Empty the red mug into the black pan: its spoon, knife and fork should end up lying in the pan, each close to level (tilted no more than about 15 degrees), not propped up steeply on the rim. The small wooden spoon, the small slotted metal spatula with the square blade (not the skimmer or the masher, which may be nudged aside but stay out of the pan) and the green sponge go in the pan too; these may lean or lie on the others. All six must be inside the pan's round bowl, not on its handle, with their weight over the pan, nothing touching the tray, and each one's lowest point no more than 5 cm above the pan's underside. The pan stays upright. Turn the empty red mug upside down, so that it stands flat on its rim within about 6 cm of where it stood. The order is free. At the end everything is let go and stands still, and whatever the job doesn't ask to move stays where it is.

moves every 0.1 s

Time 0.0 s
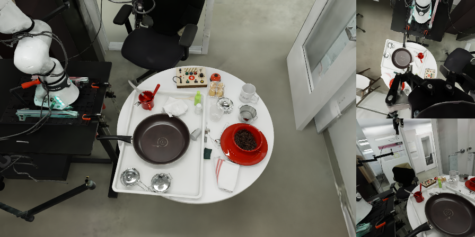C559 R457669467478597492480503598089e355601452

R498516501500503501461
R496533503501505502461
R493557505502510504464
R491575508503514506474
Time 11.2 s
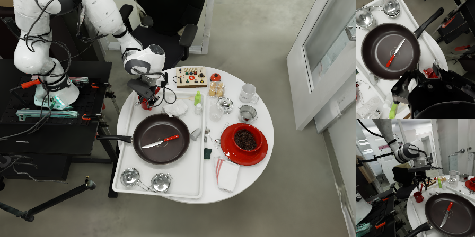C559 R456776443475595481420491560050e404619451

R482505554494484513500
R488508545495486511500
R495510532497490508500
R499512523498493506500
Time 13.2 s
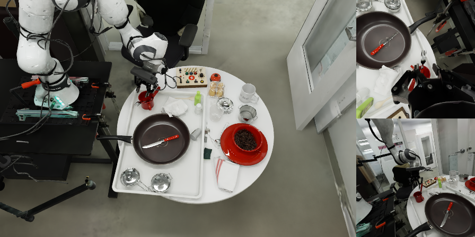C559 R451779459466589470413483546050e407623460

R499498501
R499498501
R499498501
R499498500
R494510497499500498500
R489522494499499497500
R485533491498498495500
R484542488498498494500
R485544487497499495500
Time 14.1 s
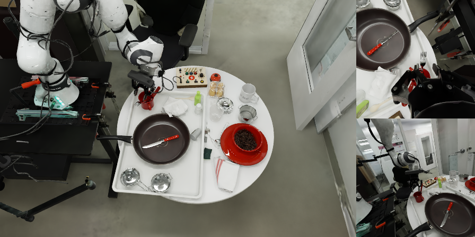C559 R447785457469590469411485544050e409624460

R487543488498500496500
R492535491498501497500
R496528493498501497500
R500519495498501497500
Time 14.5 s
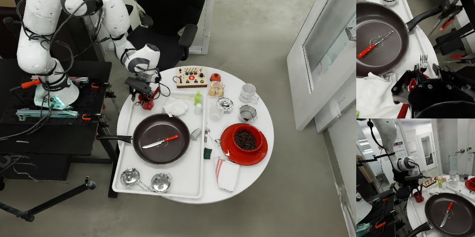C559 R443793454469590469411484544050e413629461

R503512497498501496500
R505508498498501496460
R505507498498501496460
R504507498498501496460
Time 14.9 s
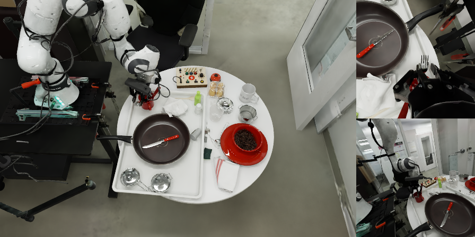C559 R443794454470590469411485544033e414630461

R504508498498501497463
R502507499498500498472
R501506500499500498475
R501506500500500499475
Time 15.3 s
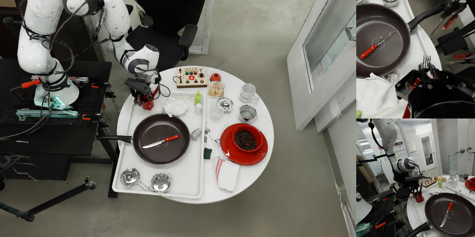C559 R444794453472590467411488544025e414630463

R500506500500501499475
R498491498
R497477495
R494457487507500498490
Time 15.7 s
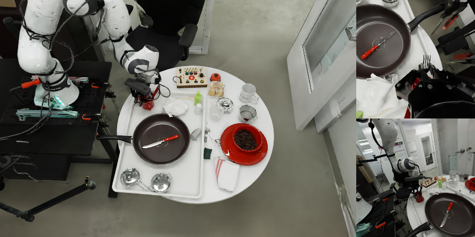C559 R444794453472590467411489545025e413629461

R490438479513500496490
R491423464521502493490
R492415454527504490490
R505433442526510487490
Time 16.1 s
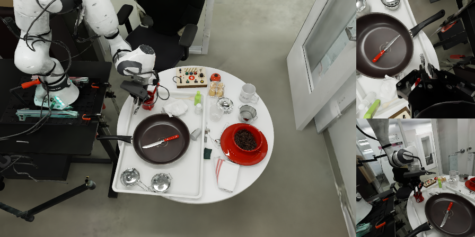C559 R446779442478596485413487547014e402618450

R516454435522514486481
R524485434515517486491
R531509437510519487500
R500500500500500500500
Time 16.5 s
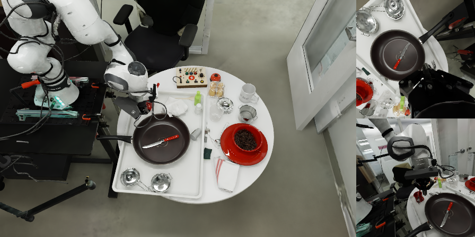C559 R452773421491600501422492562000e394613438

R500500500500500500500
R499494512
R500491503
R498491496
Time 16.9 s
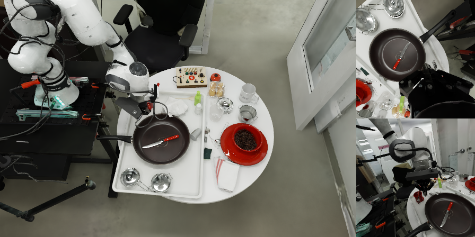C559 R453774423490600500421493561000e396615438

R497491497
R498491499
R498491500
R498491501
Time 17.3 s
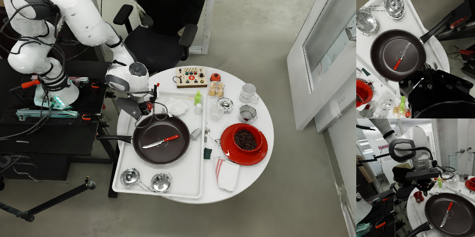C559 R453773422491600500421493561000e396614438

R497492501
R495494501
R495497501
R496499501
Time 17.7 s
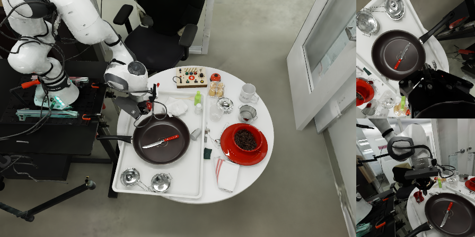C559 R452772422491600500421493561000e394613439

R498500501
hold
hold
hold
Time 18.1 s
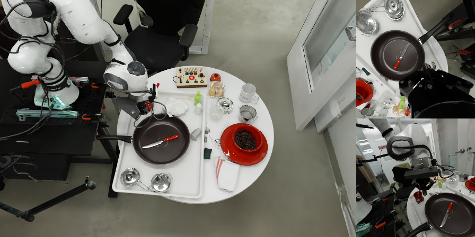C559 R452772422491600501421492561000e394613439

hold
hold
hold
hold
hold
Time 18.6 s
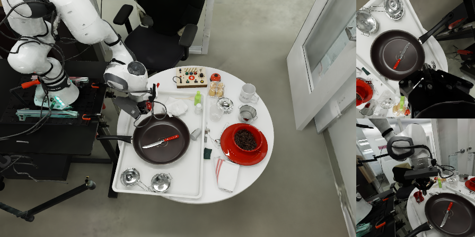C559 R452772422491600501421492561000e394613439

R500503517500496499540
R500505533500491498540
R499509559500485496537
R498511576500480494528
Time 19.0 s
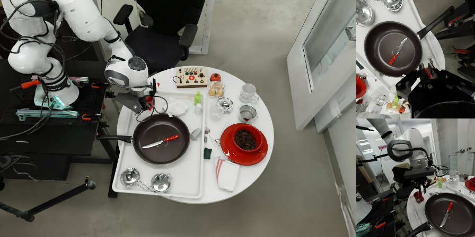C559 R452773433492600501416492554025e394613441

R497512581500479493519
R496512578500480493511
R497511564499483494500
R498511553499486494500
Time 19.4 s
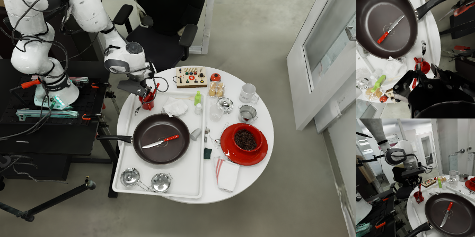C559 R450775456496600501406496534040e396613448

R500510537499491495500
R501509527500494496500
R502507515500497497500
R502505507
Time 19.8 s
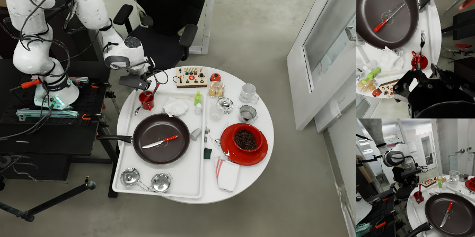C559 R450776464498600501404498527040e397614451

R502505504
R502504503
R502504503
R502504503
R501504502
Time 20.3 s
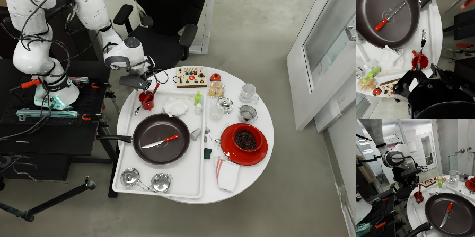C559 R450777464500600501404499527040e398614452

R500503501
R500502500
hold
hold
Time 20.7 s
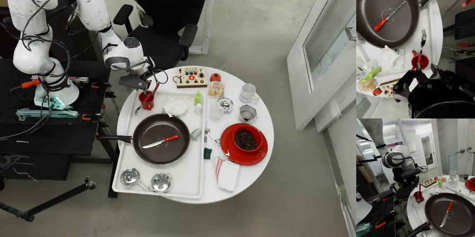C559 R450778465500600501404500527040e399615452

hold
hold
hold
R504510504495503498489
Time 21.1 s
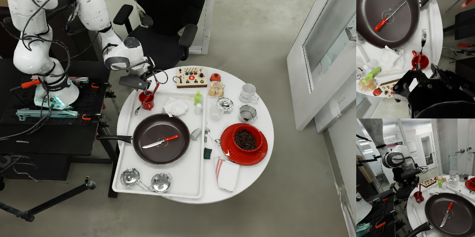C559 R450778464501600501404500528039e399615454

R507522508490505496489
R509534515486507494491
R511543519484508494500
R513545514484508494500
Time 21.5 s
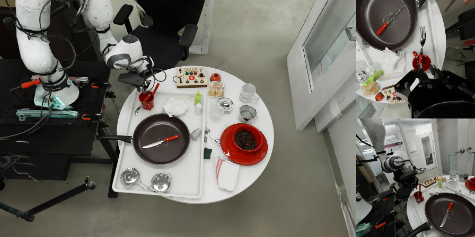C559 R450784468505599488406509534029e402621469

R515543505485507494500
R516539495487507494500
R515535489488507495500
R513530487492505496500
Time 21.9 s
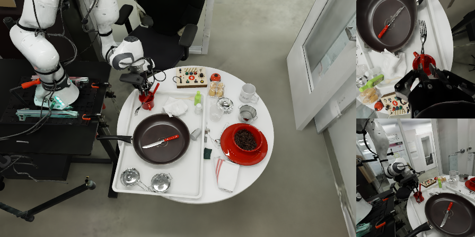C559 R452794469510596476409519537029e403632488

R511527489495504498500
R508523491498503499500
R507520491
R506514494
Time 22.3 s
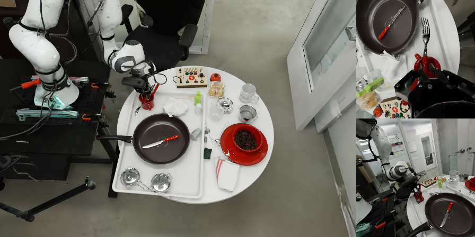C559 R454800467511595472410521537029e406638493

R504511496
R503507498500502500471
R502506500501502500471
R501506500501502500475
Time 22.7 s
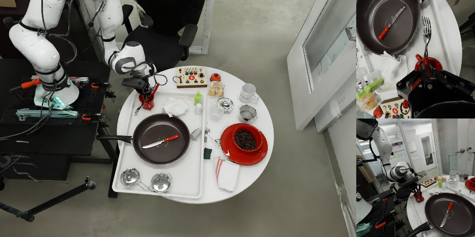C559 R455800466511595472410522537016e406639493

R501506500501502500484
R501506500501502501485
R500505500500501501485
R500505500
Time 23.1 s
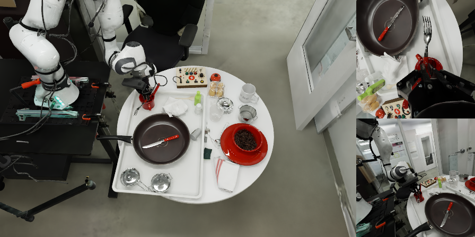C559 R455801466511595472411522540015e407639493

R499505500
R498496498
R497487496
R494475491502499502490
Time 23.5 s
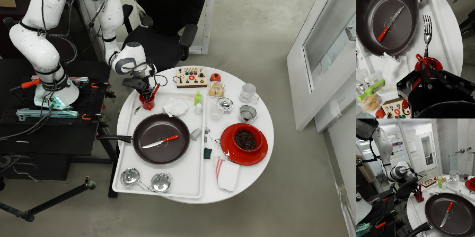C559 R455801466511595472411522540015e407639492

R492465486503500503490
R494456472507504504490
R496450461509508506490
R510460446510512505490
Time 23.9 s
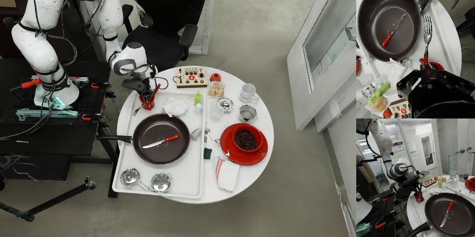C559 R457794458508597476414518547015e409633481

R523471437510515503490
R533483432509516502490
R540492431508517502490
R544497433507517501490
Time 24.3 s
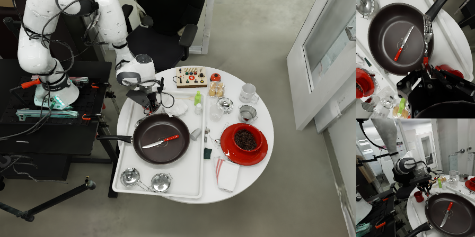C559 R467790436504599485425513565015e414629457

R547500435507517501490
R548504435507517501490
R549508436507517502490
R546522441507518502490
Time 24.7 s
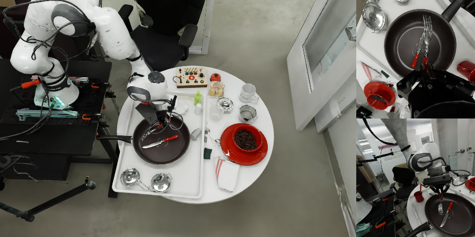C559 R481790415502600491440508580015e417634439

R543536446507519501490
R533550461507517501490
R524559474506514501490
R516557486504510502490
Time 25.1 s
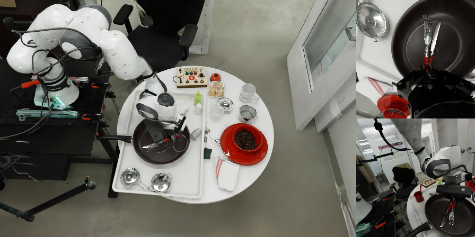C559 R490803401501600498456503590015e423648427

R512550493503507502490
R510535498502504501490
R509523500
R508510499
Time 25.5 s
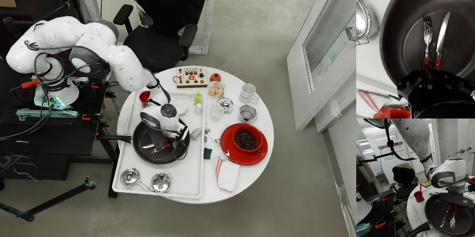C559 R491816401500600500460500592015e427659424

R507502499
R505497499
R503496500
R502496500
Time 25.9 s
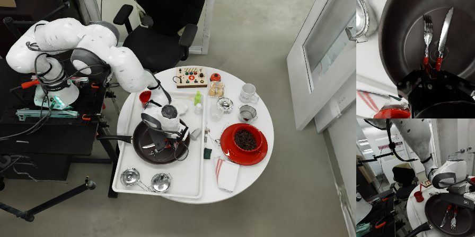C559 R492817400501600500460500592015e427661424

R501496500
R501497500
R500497500
R499497500
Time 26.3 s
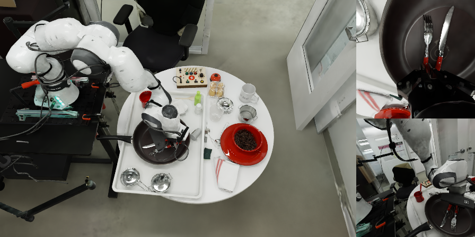C559 R493816400501600500461500592015e427661424

R499498500
R498498500
R498498500
R498498500
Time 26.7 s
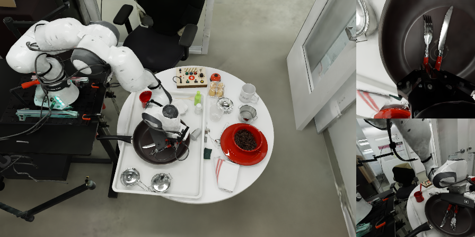C559 R493816401501600501461500592015e427661424

R498498499
R498498498
R498498498
R498498498
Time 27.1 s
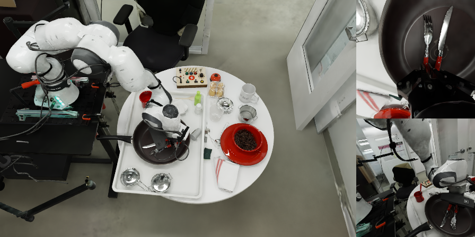C559 R493816401501600500461500592015e427661424

R498498499
R498499500
hold
hold
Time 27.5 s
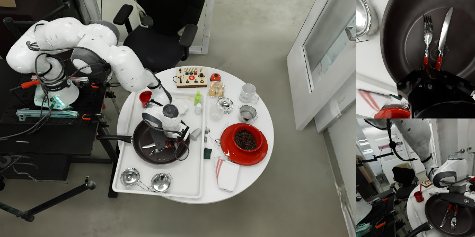C559 R493816400500600500461500592015e427660424

hold
hold
hold
hold
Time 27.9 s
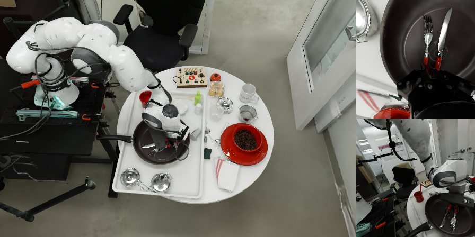C559 R492816401500600500461500592015e427660424

hold
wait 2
R501500500500500500515
R501500500500500500515
R501499500500500500515
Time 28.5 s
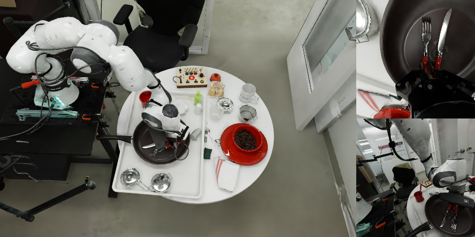C559 R492816401500600500461500592026e427660424

R501499500500500500508
R500483502500498500500
R499467504500497499500
R494445517501496498500
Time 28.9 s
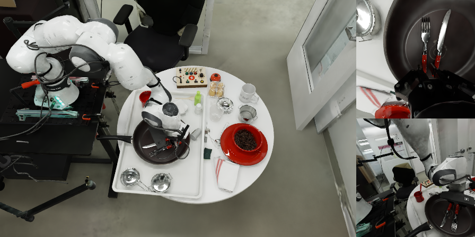C559 R493811401501600499459501591030e426656425

R488429530502494498500
R479429551502493498500
R471435568503492498500
R465446579503492497500
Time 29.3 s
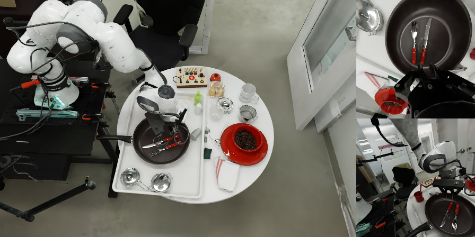C559 R490793414503600501454501589030e419639431

R463454583503493496500
R463461583502494496520
R464465582502494496520
R466470582502494495517
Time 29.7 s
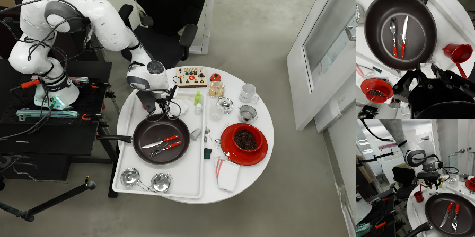C559 R480782439505600503447500585046e411626441

R467473582502494495508
R470478576502495495500
R473482570502496495500
R479485558502497496500
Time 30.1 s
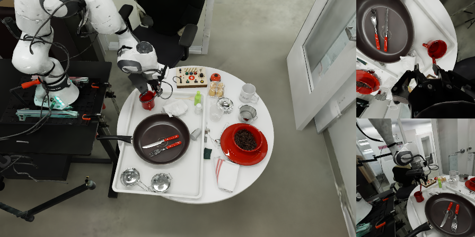C559 R470777463508600505442500581050e405620450

R484488548501497496500
R490490534501498496500
R495492524501499497500
R500494512
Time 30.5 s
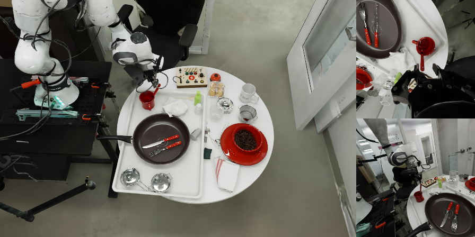C559 R465775475509599506439501580050e402617455

R503496504
R505497501
R505497500
R505497500
R505497500
R504498500
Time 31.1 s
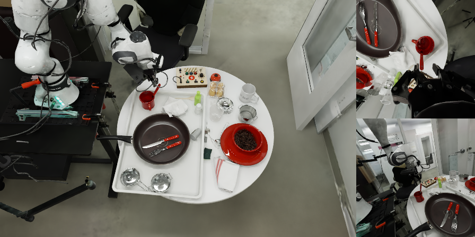C559 R465774475510599506440501580050e401617456

R503498500
hold
hold
hold
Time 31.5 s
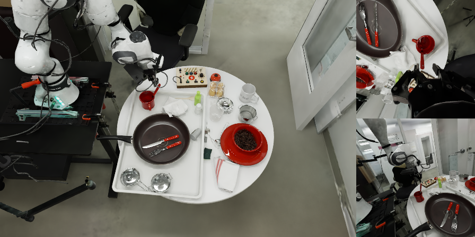C559 R466774475511599506441501581050e401617456

hold
hold
R503513502501501499500
R506526503501504499500
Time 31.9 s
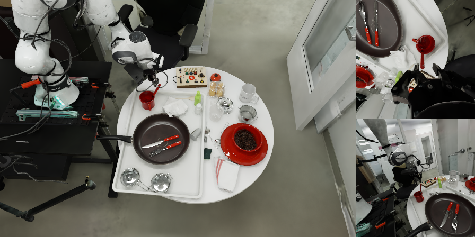C559 R466774475512599507441502581050e402618456

R509539504501505500500
R511549504501506500500
R513551505501505500500
R515550505501504501500
